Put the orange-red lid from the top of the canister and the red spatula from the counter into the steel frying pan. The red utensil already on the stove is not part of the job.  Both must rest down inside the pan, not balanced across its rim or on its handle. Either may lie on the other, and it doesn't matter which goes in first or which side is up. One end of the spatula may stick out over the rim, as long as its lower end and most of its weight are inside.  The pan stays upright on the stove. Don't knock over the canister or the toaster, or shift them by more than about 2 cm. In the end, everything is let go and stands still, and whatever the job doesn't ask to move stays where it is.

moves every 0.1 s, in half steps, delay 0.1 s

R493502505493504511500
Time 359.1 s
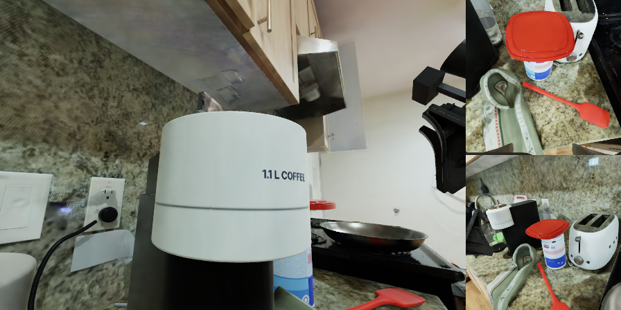C490 R587502326448566554569496572074

R487504511488508525500
R483512514479512534500
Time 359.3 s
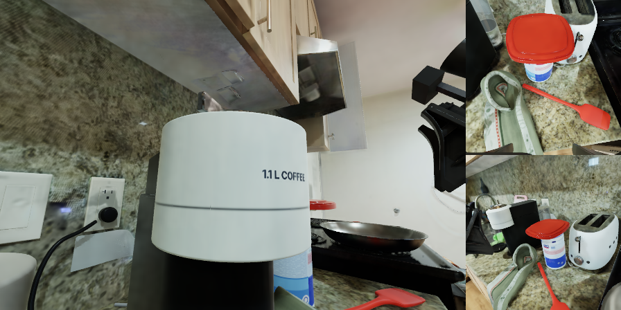C490 R585500328444562555570499571074

R481528506470514537500
R480542500462512538500
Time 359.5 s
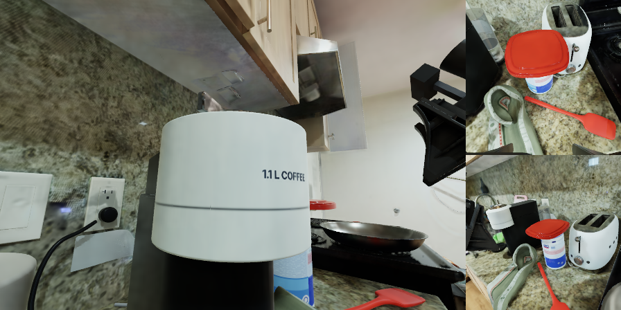C490 R583499331440557557573509568074

R478546498460512540500
R478542496460512542500
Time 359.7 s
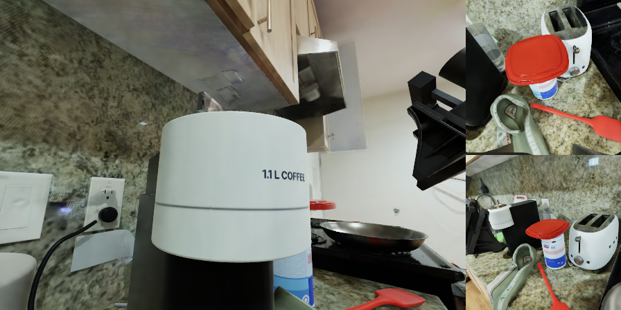C490 R581501333436553556573522564074

R478542494460512542500
R480540494458512542500
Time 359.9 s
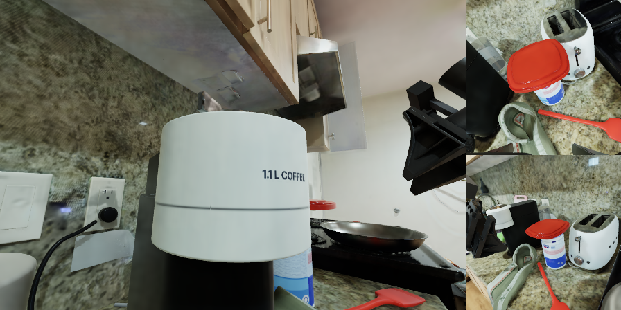C490 R579502334431548555572534560074

R480540496458512542500
R480540496458512542500
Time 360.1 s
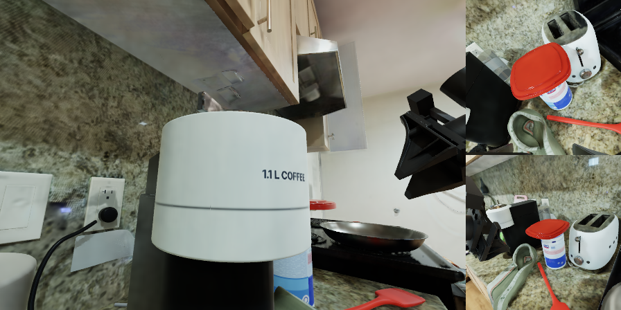C490 R576503335428542555569547555074

R480544496456512542500
R482548498454514542500
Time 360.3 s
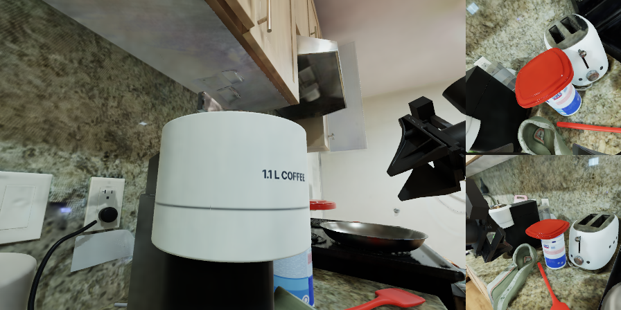C490 R574503336424535555564558551074

R482552500452514542500
R482558502452514540500
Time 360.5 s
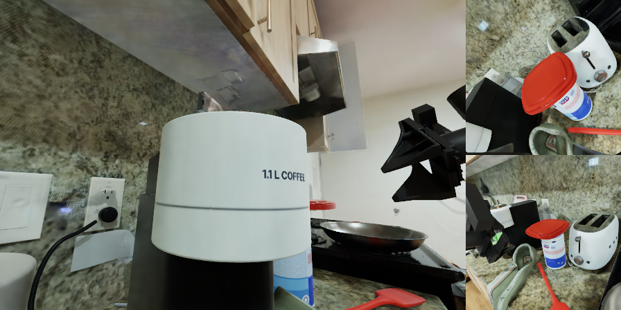C490 R572502337422527556557569545074

R481564506450512539500
R483570510448512537500
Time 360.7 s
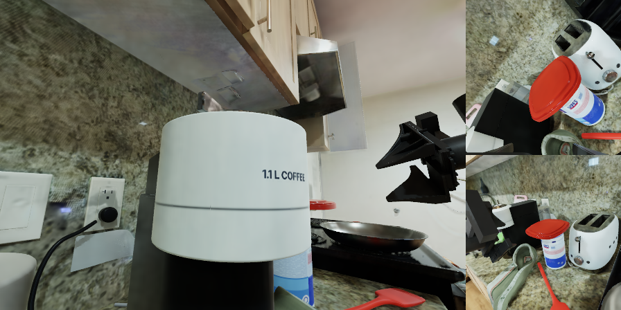C490 R569502338420520557548578540074

R485570511446512537500
R485568513448514537500
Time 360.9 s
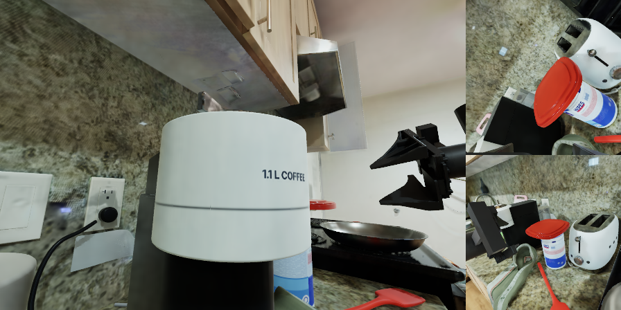C490 R567504339420515558539586533074

R485568513448514537500
R491566509455512524500
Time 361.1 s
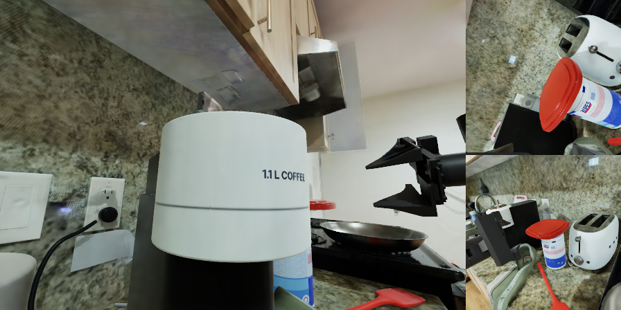C490 R564504340420508559529592526074

R493568509458512520500
R491558509464512521500
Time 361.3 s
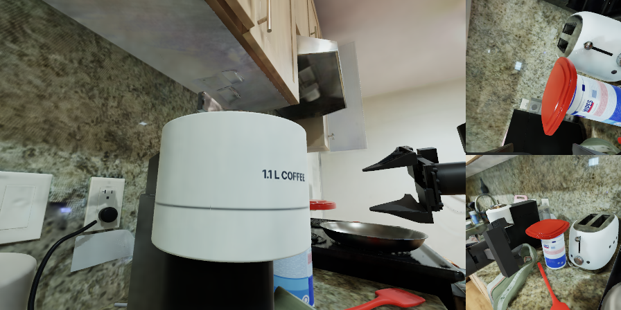C490 R564505341421507560523596519074

R489560509464512521500
R491566505467508513500
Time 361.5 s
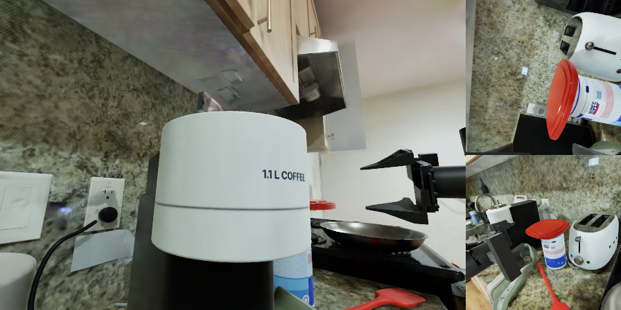C490 R562505342421503562516598515074

R493566507467508513500
R491560509468510515500
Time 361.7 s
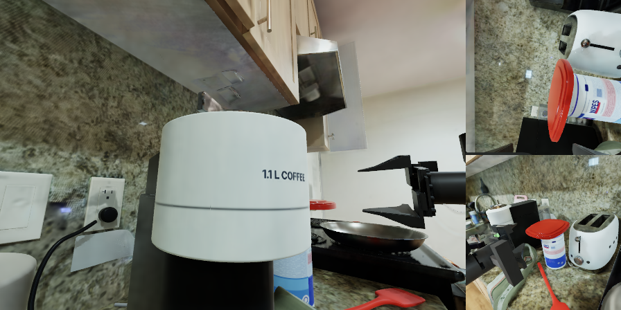C490 R561505342422502563511599511074

R491562509468510515500
R494562503471508507500
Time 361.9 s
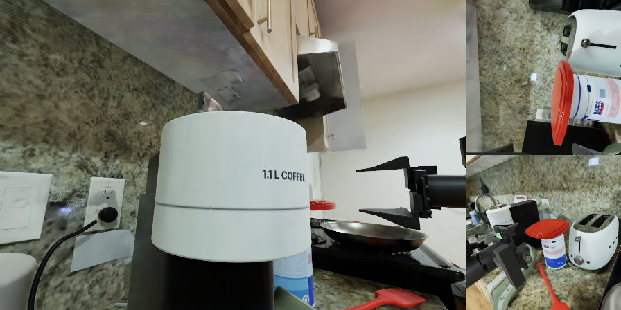C490 R560505343423499564505600507074

R500562502476506500500
R502554500482504496500
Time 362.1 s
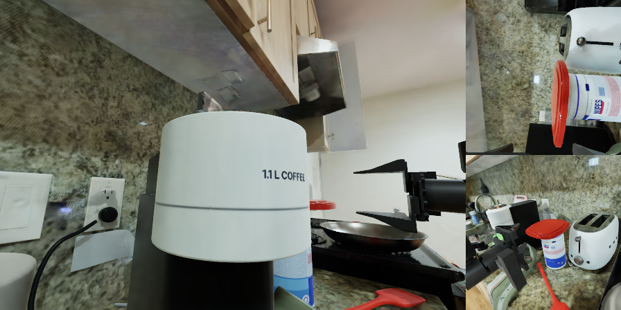C490 R560506343424500565502600504074

R500554498484504494500
R500554498484502494500
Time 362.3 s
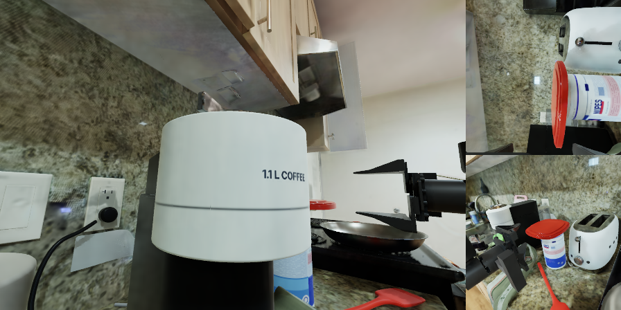C490 R560506343424500565502600503074

R500554496486502495500
R500546496488502495500
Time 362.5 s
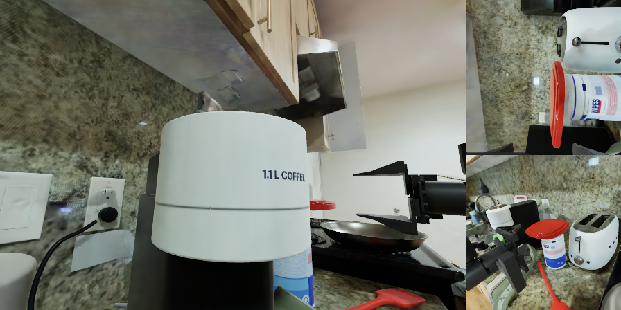C490 R560510343425503566503600500074

R500528498492500497500
R500508500
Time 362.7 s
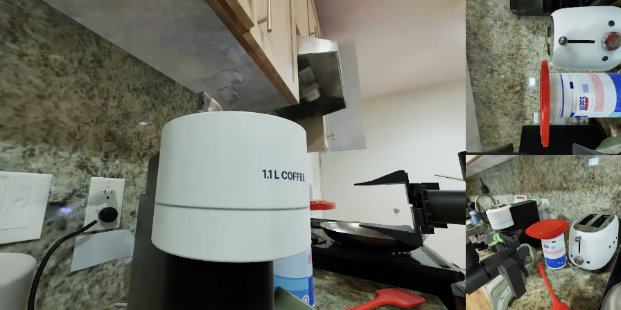C490 R560513343425505566504600497074

hold
hold
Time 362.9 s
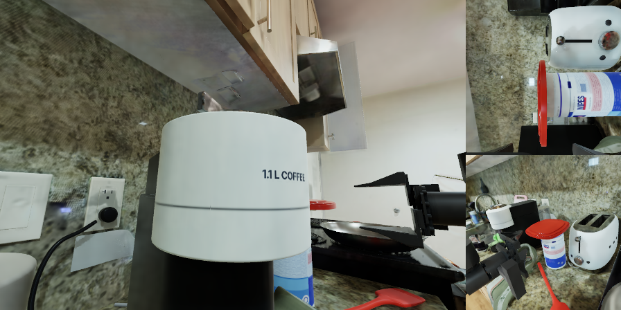C490 R560513343425505566504600497074

hold
R485500513502500500472
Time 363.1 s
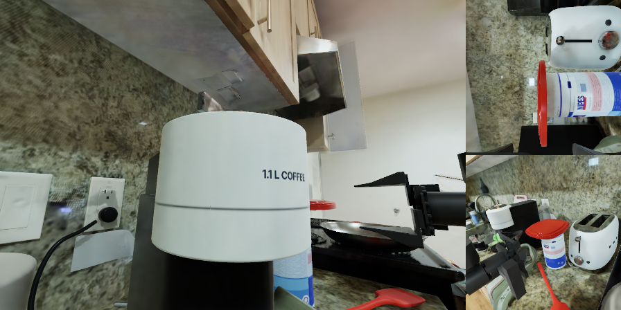C490 R560513343425505566504600496074

R468498523504500500472
R470494521504500500487
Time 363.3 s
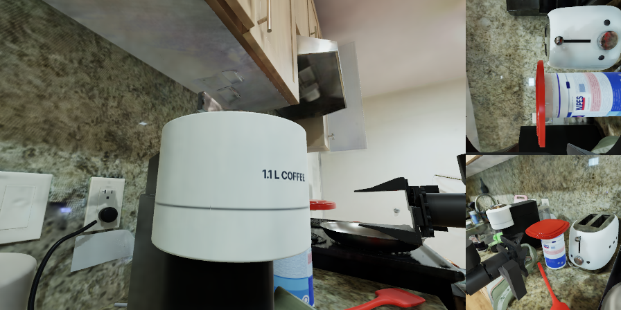C490 R559516343425508565506600494038

R465472525508500505508
R467462529511502507500
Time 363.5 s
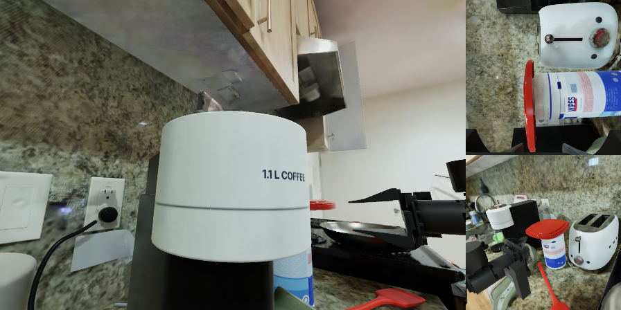C490 R557517344425509565506600494046

R465464531511502507500
R474470524508502505500
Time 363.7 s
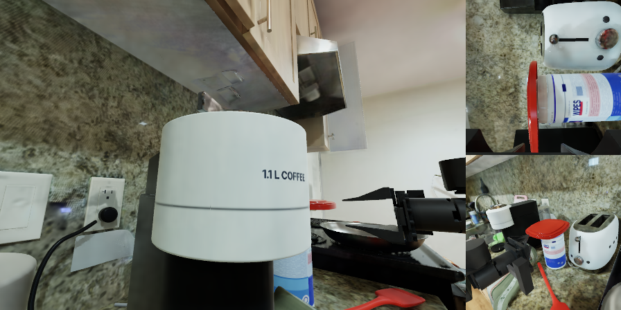C490 R554516347425507565505600496046

R476472520508502505500
R478470520508500505500
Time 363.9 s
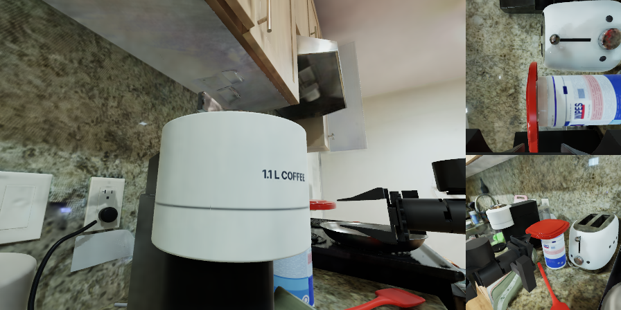C490 R553516348425506566505600496046

R476472520508500505500
R478472518508500505500
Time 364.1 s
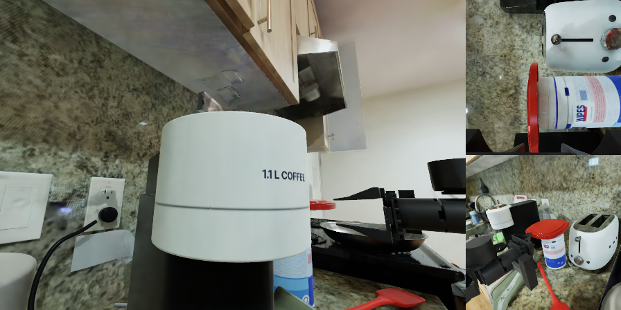C490 R551516349425506566505600496046

R478470518508500505500
R476470518508500505500
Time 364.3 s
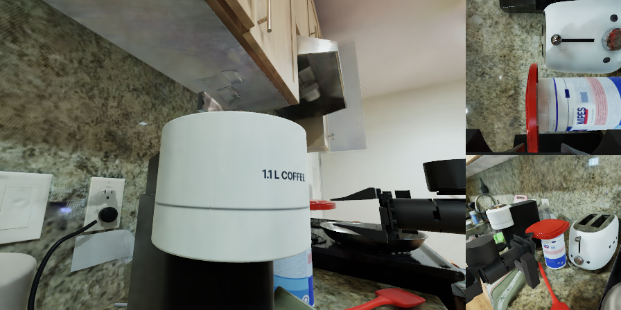C490 R550516350425506566505600496046

R481470514508500505500
R487472511508500505500
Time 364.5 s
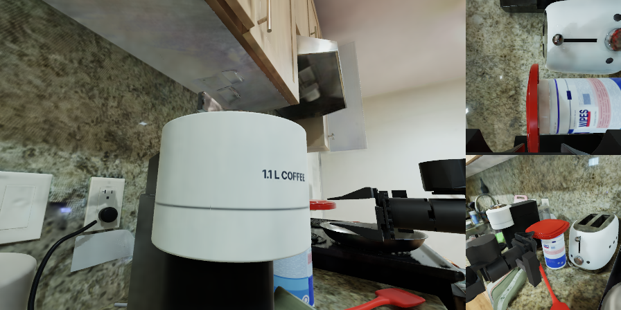C490 R549516350425505566504600497046

R491472509508500505500
R491472509508500505500
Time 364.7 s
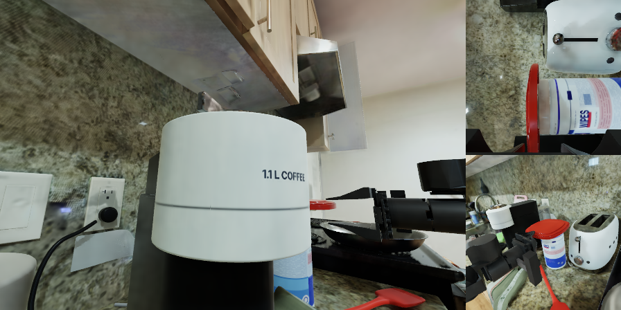C490 R549516350425505566504600497046

R491472509506500505500
R491472507506500505500
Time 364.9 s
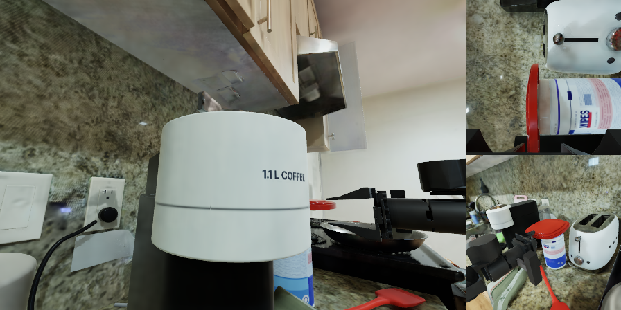C490 R549516351425504566504600497046

R493476505506500503500
R496488502
